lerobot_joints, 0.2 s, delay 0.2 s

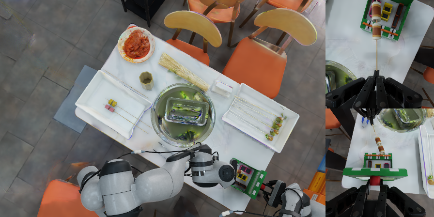R joints 2 0 -31 -134 22 117 -138, 419 -423 187, -3 42 -91, 100 9 1, 27. L joints -24 15 -25 -123 7 138 14, 369 -154 135, -2 -4 -100, -93 -37 3, 2. Camera 352 144 1475, 12 8 -99, 52 -85 0
{"right_j1.pos": 1.8, "right_j2.pos": -0.3, "right_j3.pos": -31.4, "right_j4.pos": -133.6, "right_j5.pos": 22.3, "right_j6.pos": 117.0, "right_j7.pos": -137.9, "right_grip.pos": 31, "left_j1.pos": -24.5, "left_j2.pos": 15.2, "left_j3.pos": -25.0, "left_j4.pos": -123.4, "left_j5.pos": 6.7, "left_j6.pos": 137.8, "left_j7.pos": 14.4, "left_grip.pos": 3}

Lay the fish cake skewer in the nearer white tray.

{"right_j1.pos": 2.0, "right_j2.pos": -0.3, "right_j3.pos": -31.1, "right_j4.pos": -133.9, "right_j5.pos": 22.8, "right_j6.pos": 117.7, "right_j7.pos": -137.0, "right_grip.pos": 29, "left_j1.pos": -20.1, "left_j2.pos": -0.1, "left_j3.pos": -20.5, "left_j4.pos": -138.3, "left_j5.pos": 0.3, "left_j6.pos": 139.4, "left_j7.pos": -3.2, "left_grip.pos": 0}
